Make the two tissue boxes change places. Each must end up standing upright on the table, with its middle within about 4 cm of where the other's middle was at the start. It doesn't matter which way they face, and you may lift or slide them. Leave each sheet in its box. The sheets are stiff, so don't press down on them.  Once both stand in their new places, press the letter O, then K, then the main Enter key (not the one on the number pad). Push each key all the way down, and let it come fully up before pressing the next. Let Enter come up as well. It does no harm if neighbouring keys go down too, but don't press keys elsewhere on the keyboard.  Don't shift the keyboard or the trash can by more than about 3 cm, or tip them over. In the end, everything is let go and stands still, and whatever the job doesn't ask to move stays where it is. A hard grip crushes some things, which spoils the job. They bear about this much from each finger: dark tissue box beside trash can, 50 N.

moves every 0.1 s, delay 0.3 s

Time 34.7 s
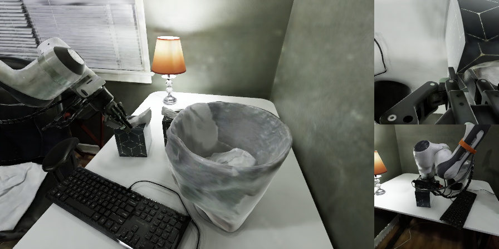C531 R445597401553585499503500600017e386472309

R499501496
R498501497
R498500497
R498499498
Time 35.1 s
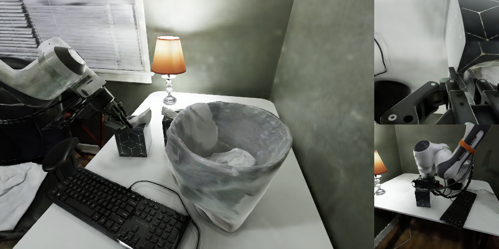C531 R445597401553585499503500600017e386472309

R499499498
R499498498
R500498498
R500498498
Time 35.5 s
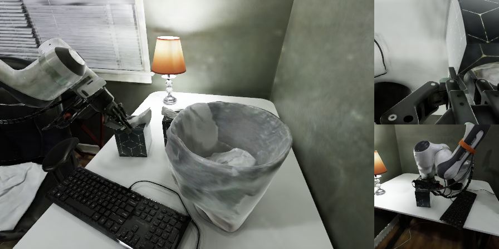C531 R445598400552585499503500600017e386472309

hold
hold
hold
hold
